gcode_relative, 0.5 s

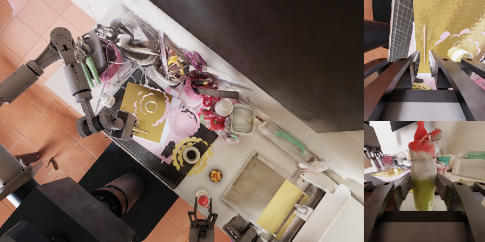R 217 -277 102, 81 58 -8, 58 -81 0, 45. L 261 111 76, 4 -10 -99, 91 40 -1, 18. Camera 341 -69 1247, 6 5 -100, 63 -77 0

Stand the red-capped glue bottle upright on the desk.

T1 G91 G1 X-6.2 Y6.7 Z-11.3 A-0.2 B-0.2 C1.0 S35.7
T2 G91 G1 X0.0 Y0.0 Z0.0 A0.0 B0.0 C0.0 S19.6
